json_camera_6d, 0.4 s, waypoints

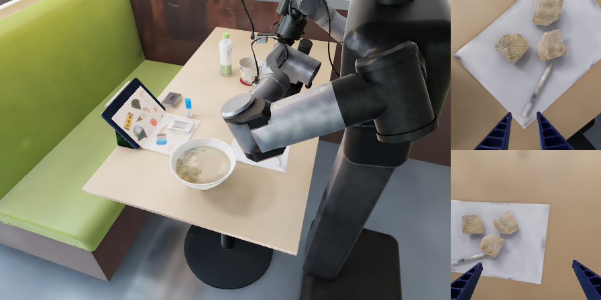R 166 -273 1193, -37 74 56, 19 -53 83, 103. L 152 -73 1056, -11 50 86, 83 -43 35, 31. Camera 818, 0 -72 -69
{"right": {"position": [0.166, -0.273, 1.193], "rotation": [-0.909, -0.413, -0.057, 0.189, -0.530, 0.827], "gripper": 0.103}, "left": {"position": [0.152, -0.073, 1.056], "rotation": [-0.543, -0.752, 0.375, 0.833, -0.425, 0.354], "gripper": 0.031}}

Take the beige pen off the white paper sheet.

{"right": {"position": [0.166, -0.273, 1.193], "rotation": [-0.909, -0.413, -0.055, 0.190, -0.529, 0.827], "gripper": 0.103}, "left": {"position": [0.180, -0.034, 1.116], "rotation": [-0.109, -0.812, 0.574, 0.994, -0.077, 0.080], "gripper": 0.030}}
